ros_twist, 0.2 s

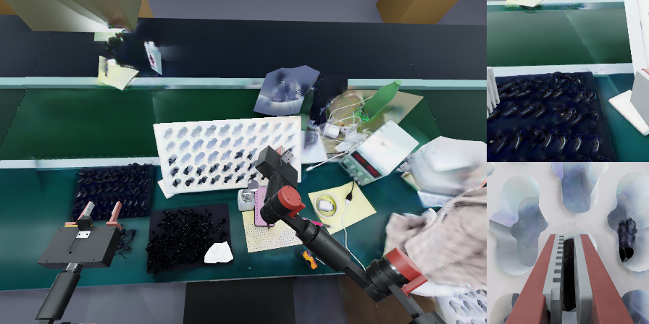R 652 -132 129, 83 -27 -48, -49 -76 -43, 5. L 438 413 178, 93 2 -37, 1 -100 -3, 70. Base. Head 0 54. Camera 339 37 784, 37 -4 -93, -1 -100 5

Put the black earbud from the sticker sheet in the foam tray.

right_twist: {linear: {x: 0.016, y: -0.002, z: 0.006}, angular: {x: -0.01, y: -0.08, z: 0.03}}
right_gripper: {position: 0.020}
left_twist: {linear: {x: 0.000, y: 0.000, z: 0.000}, angular: {x: 0.00, y: 0.00, z: 0.00}}
left_gripper: {position: 0.070}
cmd_vel: {linear: {x: 0.000, y: 0.000}, angular: {z: 0.00}}
head: {pan: 0.00, tilt: 0.00}
